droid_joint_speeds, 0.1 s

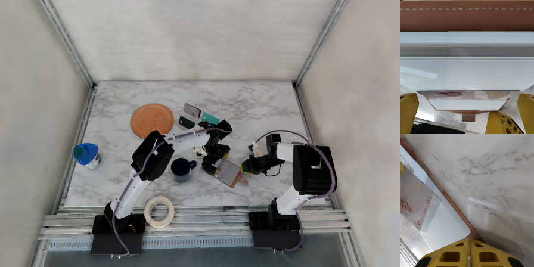R joints -1 94 36 -32 -41 -5, 220 -205 12, 2 64 -76, 2 -77 -64, 0. L joints -51 132 102 -53 21 -109, 240 -102 26, -22 -32 -92, 83 -56 0, 84. Camera -160 16 970, 51 -3 -86, -2 -100 2

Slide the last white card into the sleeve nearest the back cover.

[0.00, 0.00, 0.00, 0.00, 0.00, 0.00, 1.00, 0.01, -0.01, -0.01, 0.00, 0.00, 0.02, 0.16]
